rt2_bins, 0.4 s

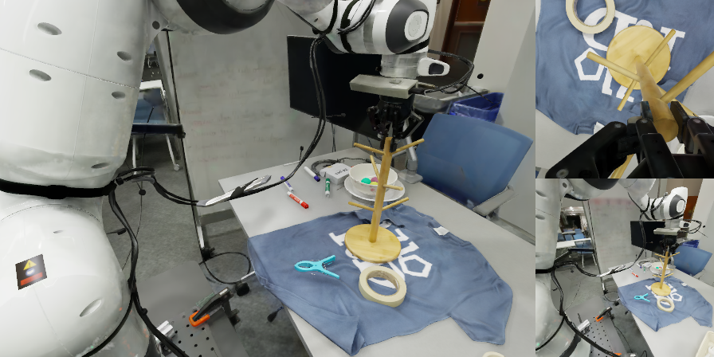R 685 83 338, 0 0 -100, -9 100 0, 24. Camera 89 -321 637, 44 75 -50, 84 -53 -5

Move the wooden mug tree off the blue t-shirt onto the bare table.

0 128 128 150 128 128 128 254
